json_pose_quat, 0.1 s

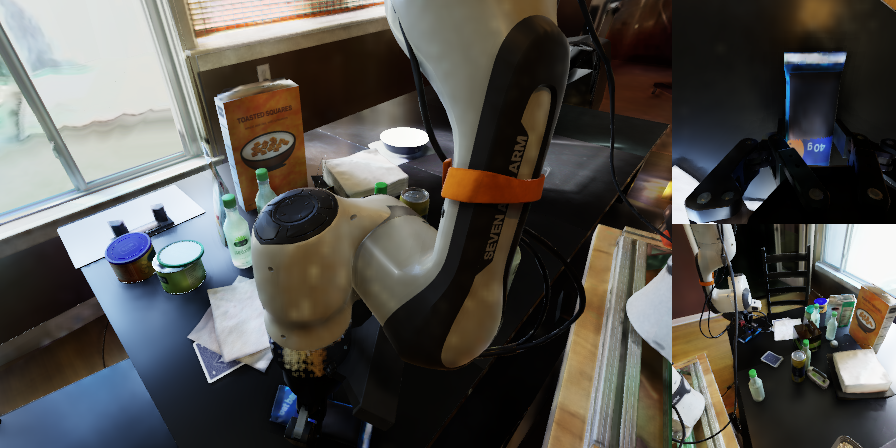R 372 336 13, 1 0 -100, -33 94 0, 47. Camera 202 507 517, 48 -64 -59, -81 -58 -4
{"arm": {"position": [0.372, 0.336, 0.013], "rotation": [0.003, -0.166, 0.986, -0.002], "gripper": 0.047}}

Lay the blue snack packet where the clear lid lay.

{"arm": {"position": [0.372, 0.336, 0.016], "rotation": [0.002, -0.165, 0.986, -0.002], "gripper": 0.048}}
